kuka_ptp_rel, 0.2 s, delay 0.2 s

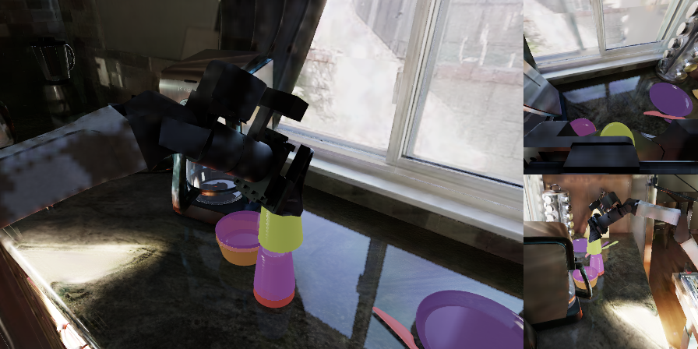R joints -13 128 138 -44 0 0, 577 -130 190, 81 -18 -55, -22 -98 0, 59. Camera 217 -389 480, 67 57 -47, 65 -76 0

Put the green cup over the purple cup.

PTP_REL {A1 -0.02, A2 -0.16, A3 -0.43, A4 0.28, A5 -0.03, A6 0.01}
GRIP(54.0)
